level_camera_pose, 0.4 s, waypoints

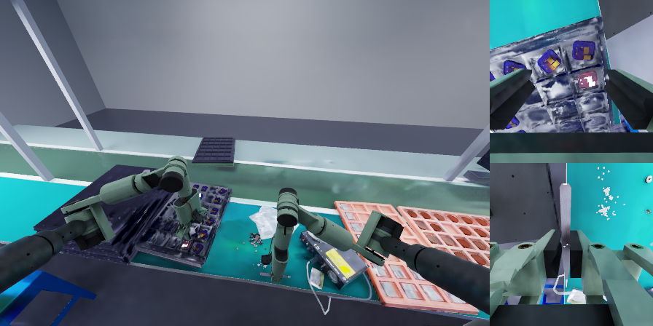R 118 704 282, 0 100 -1, 11 1 99, 9. L -201 624 414, 0 100 -1, -46 0 -89, 73. Base. Camera 780, 0 57 82, 100 -1 0
R529676320500600499511501599009 L450656353500600499454500411073 B500500500

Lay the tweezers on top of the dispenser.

R547667324500600500497500600000 L450656353500600499454500411075
